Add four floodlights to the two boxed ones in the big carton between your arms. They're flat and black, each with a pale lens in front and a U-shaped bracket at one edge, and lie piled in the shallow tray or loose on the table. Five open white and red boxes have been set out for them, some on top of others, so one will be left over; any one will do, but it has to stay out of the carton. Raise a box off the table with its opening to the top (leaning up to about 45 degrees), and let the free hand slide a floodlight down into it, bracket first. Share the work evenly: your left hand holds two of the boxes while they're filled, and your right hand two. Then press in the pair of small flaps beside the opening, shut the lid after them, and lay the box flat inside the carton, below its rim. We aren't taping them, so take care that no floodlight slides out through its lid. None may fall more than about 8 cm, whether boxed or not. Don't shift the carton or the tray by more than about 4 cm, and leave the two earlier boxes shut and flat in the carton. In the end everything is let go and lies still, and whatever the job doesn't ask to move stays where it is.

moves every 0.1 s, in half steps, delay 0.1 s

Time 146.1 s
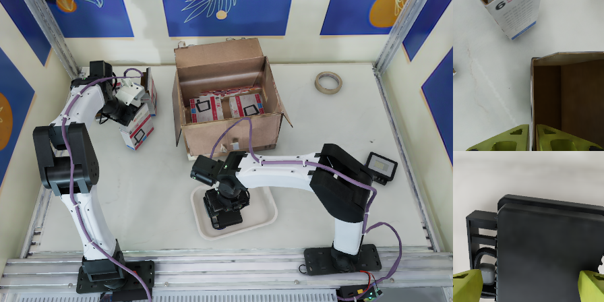C559 R499727338489599500593510535060 L426714409518593532587500451004

R518470506496504495533 L497484498500500500505
R514468505498504496533 L494468495
R505470506500502500518 L494444495
R499472507 L492424494
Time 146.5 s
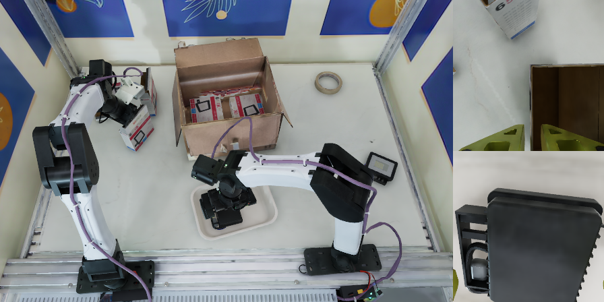C559 R501727337492600498593508535092 L426712409518593532587500451009

R499494507500502500500 L496410502517504491500
R504516505 L498404509529506482500
R504520505 L488398499543508478500
R504524505 L475388490552506475500
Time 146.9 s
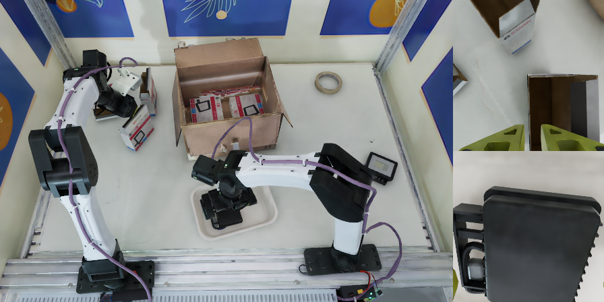C559 R501729337493600498593507535093 L427701410525589538586497449009

R499516507500502500500 L462402471558506477500
R499514507 L458416460560506478500
R502514507 L466436469552508485500
R504514508 L470456467552508485540
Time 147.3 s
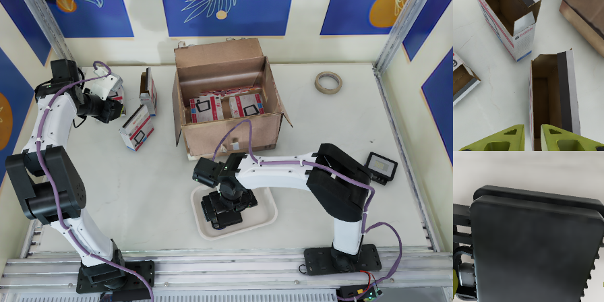C559 R501730337493600497593508535093 L421692403534577553586496450009

R506512505 L472472461555508487540
R508512506 L478482460547506488540
R505508504 L479488466547504491525
R504504501 L484496472550504491515
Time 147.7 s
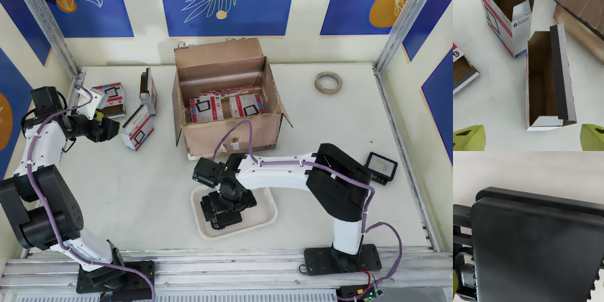C559 R501730337492600497593509535093 L417693393542563565586495449070

R504502501 L488502473543504493500
R504502501 L487510475541502493500
L489510479542500492500
L491502483536500495500
